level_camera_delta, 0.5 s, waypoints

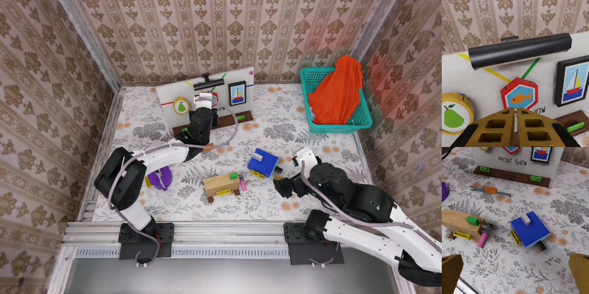R 195 691 305, -43 59 69, 85 1 53, 93. L -77 726 600, 3 22 97, 100 3 -4, 0. Camera 949, -2 87 49, 100 3 0

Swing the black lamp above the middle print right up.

R500500500501501500500 L512502530508492498500
